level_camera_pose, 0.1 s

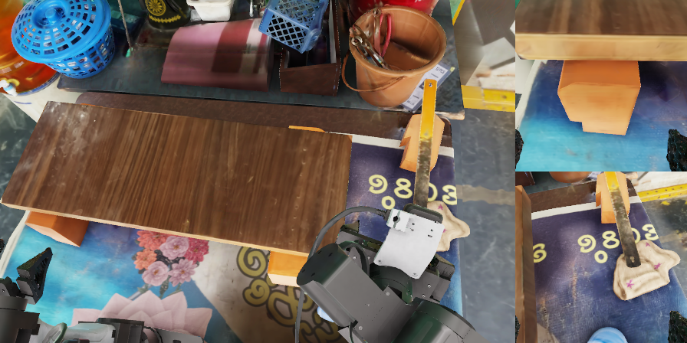R 129 554 133, 26 66 70, 92 4 -38, 94. L -466 629 149, 16 54 83, 98 0 -19, 93. Camera 738, -9 91 41, 100 10 0
R532638283526566570592504462094 L384657287516554583598500481093

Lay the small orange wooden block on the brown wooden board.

R535642292520572567596500471094 L383657287516555582598500481094
